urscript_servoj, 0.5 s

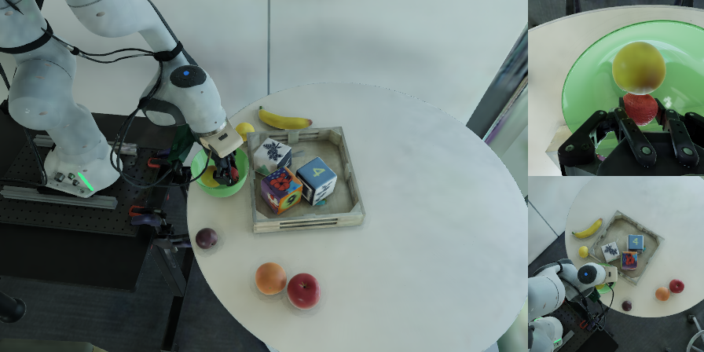R joints 15 0 -15 -165 10 177 -8, 400 -12 37, 18 0 -98, 0 100 0, 44. Camera 558 -606 872, -7 58 -81, 99 11 0
servoj([0.2592, 0.0049, -0.2565, -2.8754, 0.1667, 3.0855, -0.1333])
rq_move(128)

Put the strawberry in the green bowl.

servoj([0.2625, 0.0252, -0.2502, -2.8631, 0.2103, 3.1025, -0.1762])
rq_move(245)
